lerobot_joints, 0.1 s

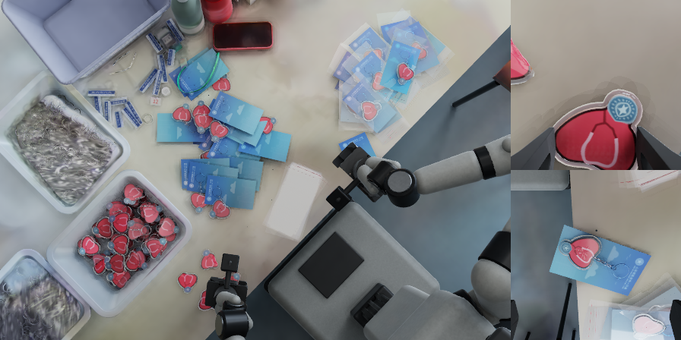R joints -55 72 -75 -140 -7 58 -58, 307 -183 178, 0 -1 -100, 100 0 0, 89. L joints -5 72 -32 -128 22 55 -26, 334 242 25, 12 -20 -97, -80 -60 3, 48. Camera 424 63 1536, 5 -6 -100, -71 -70 0
{"right_j1.pos": -54.9, "right_j2.pos": 72.2, "right_j3.pos": -75.1, "right_j4.pos": -140.3, "right_j5.pos": -6.9, "right_j6.pos": 58.2, "right_j7.pos": -58.4, "right_grip.pos": 99, "left_j1.pos": -5.4, "left_j2.pos": 71.5, "left_j3.pos": -32.1, "left_j4.pos": -128.0, "left_j5.pos": 21.7, "left_j6.pos": 55.1, "left_j7.pos": -25.8, "left_grip.pos": 53}

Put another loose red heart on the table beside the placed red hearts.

{"right_j1.pos": -54.9, "right_j2.pos": 72.2, "right_j3.pos": -75.1, "right_j4.pos": -140.3, "right_j5.pos": -6.9, "right_j6.pos": 58.2, "right_j7.pos": -58.4, "right_grip.pos": 100, "left_j1.pos": -5.0, "left_j2.pos": 70.3, "left_j3.pos": -32.2, "left_j4.pos": -126.7, "left_j5.pos": 19.9, "left_j6.pos": 53.7, "left_j7.pos": -25.5, "left_grip.pos": 42}
